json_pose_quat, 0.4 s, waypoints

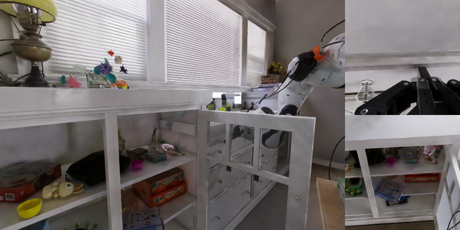R 570 -545 -334, 73 -25 -64, -27 -96 7, 0. Camera 210 538 -28, 59 -80 -11, -81 -59 -1
{"arm": {"position": [0.570, -0.545, -0.334], "rotation": [0.088, 0.899, -0.111, 0.414], "gripper": 0.000}}

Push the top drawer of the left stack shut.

{"arm": {"position": [0.572, -0.560, -0.347], "rotation": [0.097, 0.897, -0.134, 0.409]}}
